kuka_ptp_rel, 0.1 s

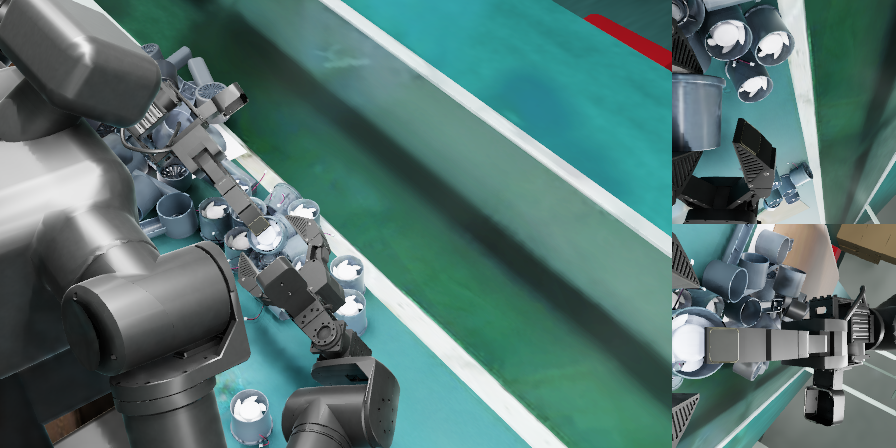R joints 12 -35 24 -113 2 -19 44, 302 40 151, 19 97 -18, 90 -9 43, 80. L joints -37 80 -66 -127 108 26 -7, 308 65 152, 14 -86 -50, -42 -51 75, 55. Camera -176 -736 1137, 42 54 -72, 79 -61 0

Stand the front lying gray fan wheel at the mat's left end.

R: PTP_REL {A1 -0.30, A2 0.42, A3 0.37, A4 0.10, A5 0.35, A6 0.30, A7 -0.07}
L: GRIP(41.9)
